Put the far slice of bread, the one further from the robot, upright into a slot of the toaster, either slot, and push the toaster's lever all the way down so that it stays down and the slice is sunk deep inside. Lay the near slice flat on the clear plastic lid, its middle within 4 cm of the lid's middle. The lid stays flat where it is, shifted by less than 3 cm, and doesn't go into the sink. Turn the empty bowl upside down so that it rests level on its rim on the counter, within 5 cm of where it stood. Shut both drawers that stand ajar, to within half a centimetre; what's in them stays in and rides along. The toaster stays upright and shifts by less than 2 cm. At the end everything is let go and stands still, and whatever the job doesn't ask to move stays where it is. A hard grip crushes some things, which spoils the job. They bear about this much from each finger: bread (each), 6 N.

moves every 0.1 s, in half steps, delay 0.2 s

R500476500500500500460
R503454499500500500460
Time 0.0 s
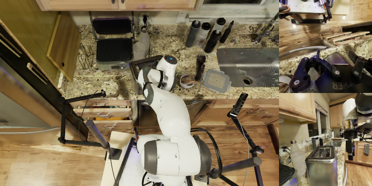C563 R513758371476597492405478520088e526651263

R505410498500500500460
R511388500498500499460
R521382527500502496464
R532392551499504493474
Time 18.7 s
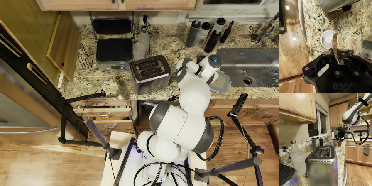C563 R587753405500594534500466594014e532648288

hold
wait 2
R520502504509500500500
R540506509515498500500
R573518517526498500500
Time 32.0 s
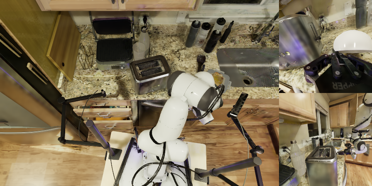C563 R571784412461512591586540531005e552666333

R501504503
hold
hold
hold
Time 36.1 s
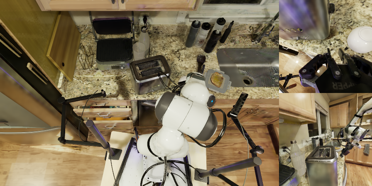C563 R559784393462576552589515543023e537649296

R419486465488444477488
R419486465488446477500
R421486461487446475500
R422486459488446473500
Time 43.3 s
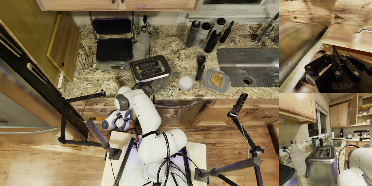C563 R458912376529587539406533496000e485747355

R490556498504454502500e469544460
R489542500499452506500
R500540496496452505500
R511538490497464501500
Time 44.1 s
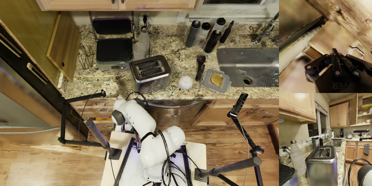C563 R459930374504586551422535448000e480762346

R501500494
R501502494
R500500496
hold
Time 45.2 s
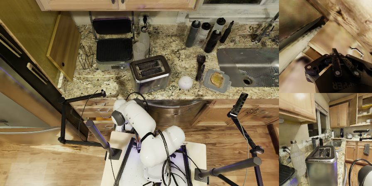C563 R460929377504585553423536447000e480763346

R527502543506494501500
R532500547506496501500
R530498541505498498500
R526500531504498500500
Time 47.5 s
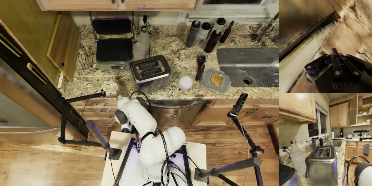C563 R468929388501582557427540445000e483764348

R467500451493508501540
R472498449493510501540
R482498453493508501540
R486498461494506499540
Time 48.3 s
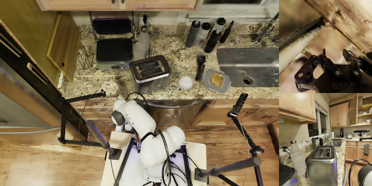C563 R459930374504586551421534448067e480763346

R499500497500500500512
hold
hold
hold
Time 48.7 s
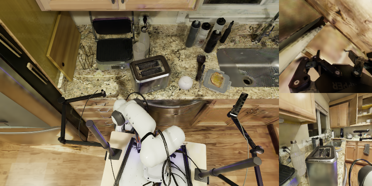C563 R459930374504586551421534448088e480763346

hold
hold
hold
hold
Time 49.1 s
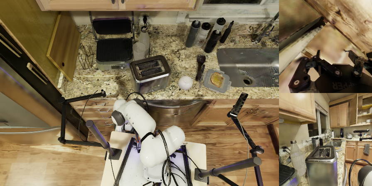C563 R459930374504586551422534448088e480763346

hold
hold
hold
hold
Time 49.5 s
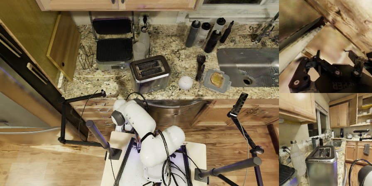C563 R459930374504586551422534448088e480763346

hold
hold
hold
hold
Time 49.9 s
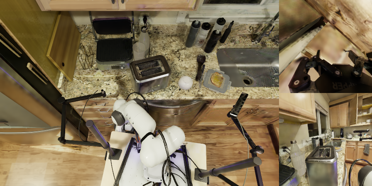C563 R459930374504586551422534448088e480763346

done
